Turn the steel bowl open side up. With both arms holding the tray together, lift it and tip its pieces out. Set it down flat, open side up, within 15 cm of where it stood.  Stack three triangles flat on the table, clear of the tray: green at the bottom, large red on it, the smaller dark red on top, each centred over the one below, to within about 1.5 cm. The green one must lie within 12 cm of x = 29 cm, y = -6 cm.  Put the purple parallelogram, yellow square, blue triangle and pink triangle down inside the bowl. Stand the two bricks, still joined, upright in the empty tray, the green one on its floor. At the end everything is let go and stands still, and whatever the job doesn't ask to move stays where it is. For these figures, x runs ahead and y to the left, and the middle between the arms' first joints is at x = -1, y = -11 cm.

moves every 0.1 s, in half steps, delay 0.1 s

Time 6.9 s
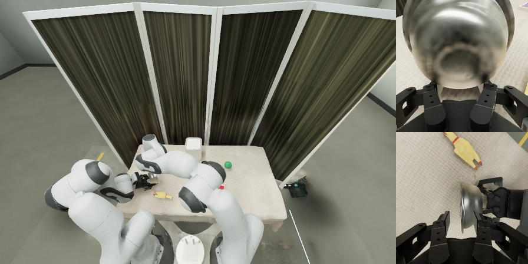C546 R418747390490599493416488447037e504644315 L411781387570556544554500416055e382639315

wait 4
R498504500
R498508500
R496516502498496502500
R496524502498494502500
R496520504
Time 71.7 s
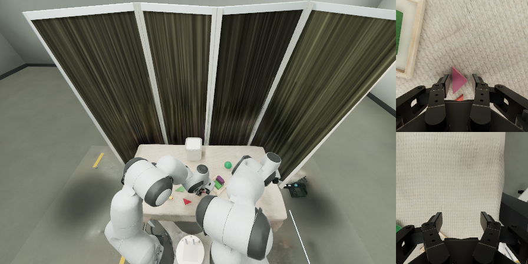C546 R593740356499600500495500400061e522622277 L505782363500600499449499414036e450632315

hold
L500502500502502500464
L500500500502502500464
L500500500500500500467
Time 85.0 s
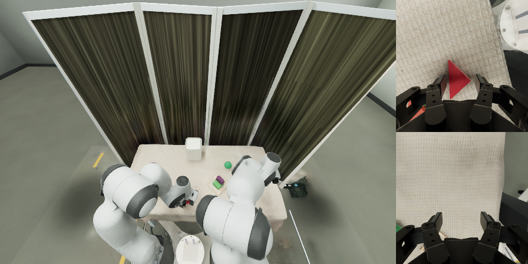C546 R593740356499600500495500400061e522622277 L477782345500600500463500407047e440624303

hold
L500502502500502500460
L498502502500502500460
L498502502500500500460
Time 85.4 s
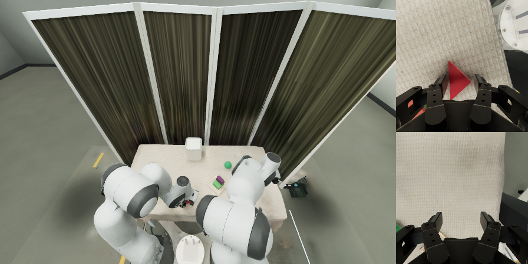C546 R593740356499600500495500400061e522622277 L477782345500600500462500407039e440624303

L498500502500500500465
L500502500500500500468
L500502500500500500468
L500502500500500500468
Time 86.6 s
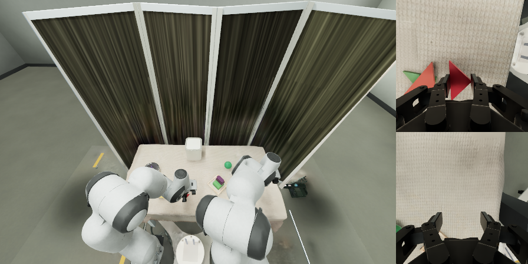C546 R593740356499600500495500400061e522622277 L475771352500600500514500401032e434620293

L492490538498426500490
L492496538498426502490
L492502538500428502490
L494506536500428502490
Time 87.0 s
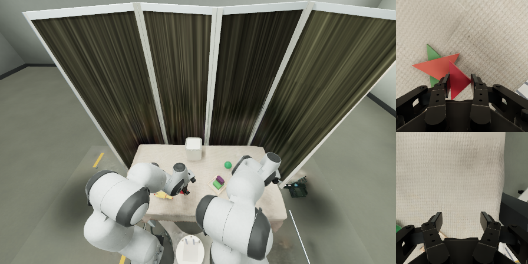C546 R593740356499600500495500400061e522622277 L473770359500600500560499420032e434621296

L492516536500426500490
L492522536500428500490
L495530526502448500490
L501532516502466500490
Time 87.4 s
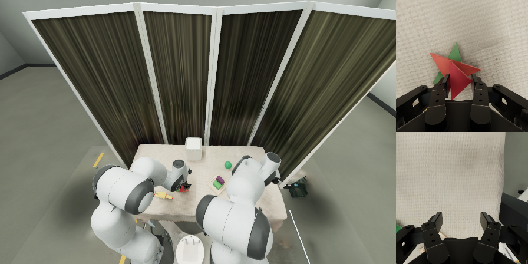C546 R593740356499600500495500400061e522622277 L470774368500600499595500469032e435623304

L502522506500484500490
L502512504
L502500504
hold
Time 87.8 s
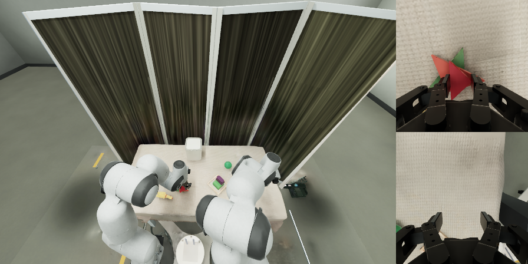C546 R593740356499600500495500400061e522622277 L470779369500600499598500479032e437626310

L502500498500500500514
L502498498500500500509
L502498498500500500509
L500498500
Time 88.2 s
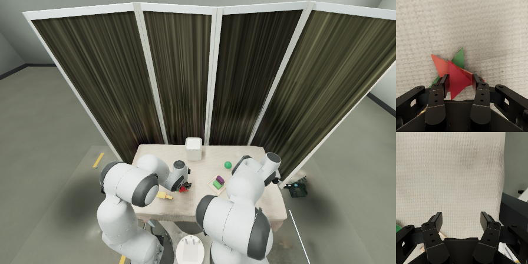C546 R593740356499600500495500400061e522622277 L470779369500600499598500479039e437626310

hold
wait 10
L500482500
L500464500
L502430500
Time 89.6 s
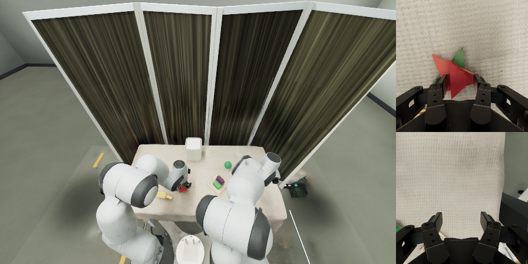C546 R593740356499600500495500400061e522622277 L470776369500600499598500479041e436625307

L502410500
L502398506500500500540
L502400510500500500540
L502432510500500500540
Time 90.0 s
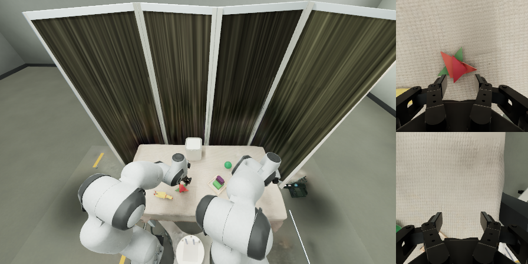C546 R593740356499600500495500400061e522622277 L471757370500600500598500479049e431620292

L502460506498500500532
L500490502498500500524
L500498502500500500516
L498500502502500500507
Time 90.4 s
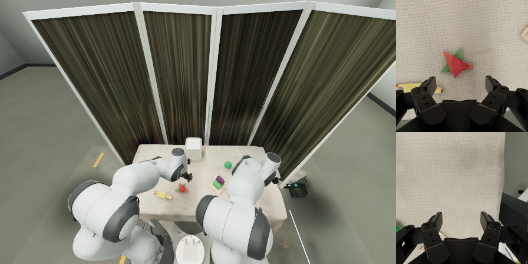C546 R593740356499600500495500400061e522622277 L472749371500600499598500479081e428619286

hold
hold
hold
hold
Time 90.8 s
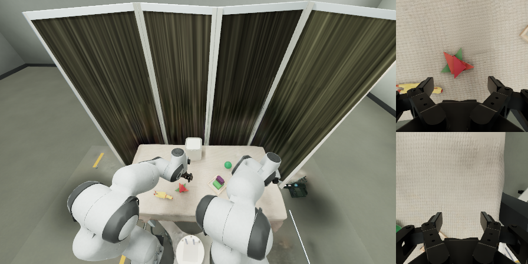C546 R593740356499600500495500400061e522622277 L471749371500600500598500479084e428619285

hold
hold
hold
hold
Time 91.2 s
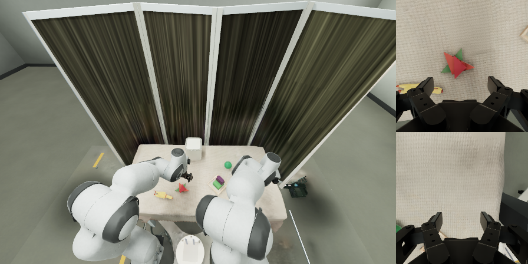C546 R593740356499600500495500400061e522622277 L471749371500600500598500479084e428619285

hold
hold
hold
hold
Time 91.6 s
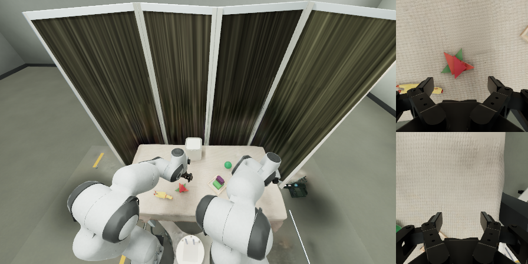C546 R593740356499600500495500400061e522622277 L471750371500600500598500479084e428619285

hold
hold
hold
hold
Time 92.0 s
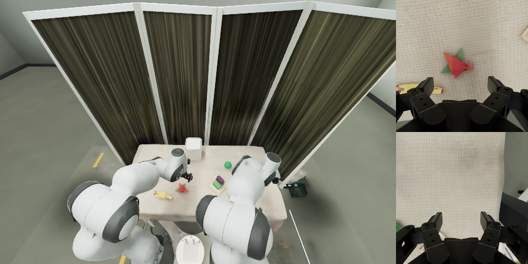C546 R593740356499600500495500400061e522622277 L471750371500600500598500479084e428619285

done
